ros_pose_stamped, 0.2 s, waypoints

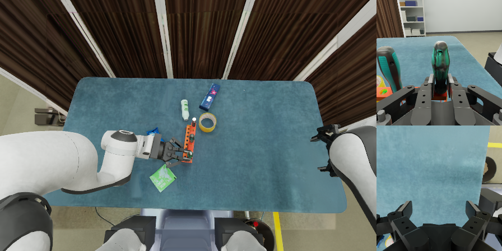R 352 -435 300, 0 0 -100, -100 -3 0, 85. L 369 -9 130, -11 -95 -30, -99 12 1, 20. Camera 242 -18 848, 34 1 -94, 2 -100 0
right_pose: {position: {x: 0.3518, y: -0.4354, z: 0.2998}, orientation: {x: 0.717, y: -0.697, z: 0.000, w: 0.002}}
right_gripper: {position: 0.0849}
left_pose: {position: {x: 0.3694, y: -0.0087, z: 0.1295}, orientation: {x: 0.538, y: -0.601, z: 0.390, w: 0.444}}
left_gripper: {position: 0.0196}

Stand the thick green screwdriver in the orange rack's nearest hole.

right_pose: {position: {x: 0.3519, y: -0.4353, z: 0.2998}, orientation: {x: 0.717, y: -0.697, z: 0.000, w: 0.002}}
left_pose: {position: {x: 0.3714, y: -0.0075, z: 0.1294}, orientation: {x: 0.537, y: -0.600, z: 0.396, w: 0.442}}
left_gripper: {position: 0.0004}
